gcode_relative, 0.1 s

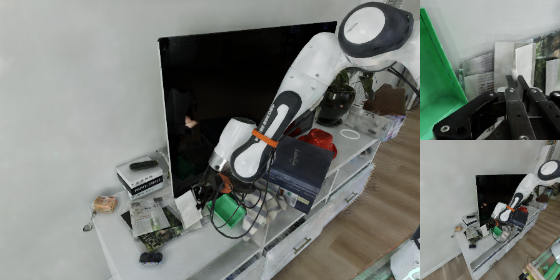R 490 346 81, 4 41 -91, 9 91 41, 8. Camera -54 601 727, 75 -39 -53, -45 -89 2

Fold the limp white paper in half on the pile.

G91 G1 X0.0 Y0.0 Z0.0 A0.1 B0.1 C-0.2 S0.3
